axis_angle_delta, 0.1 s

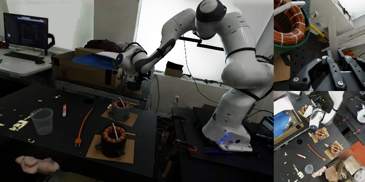R 403 -409 217, -54 -69 -48, -68 2 73, 19. Camera 406 577 572, 6 -90 -44, -98 -14 16

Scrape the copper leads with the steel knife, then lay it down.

position: 0.5 -0.2 -2.1; rotation: -0.12 -0.33 -0.94 1.1; gripper: 0.0
